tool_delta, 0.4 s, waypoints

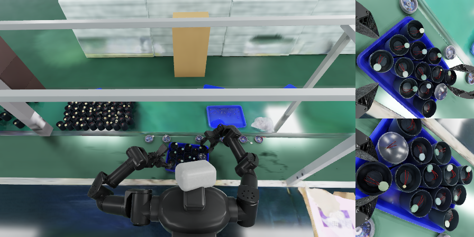R 163 1360 647, -52 83 -21, -37 0 93, 62. L -99 1276 524, 44 83 35, 62 0 -79, 82. Camera 1420, -2 82 57, 100 3 0

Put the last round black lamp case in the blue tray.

R506500493501500499515 L500500500500500500501
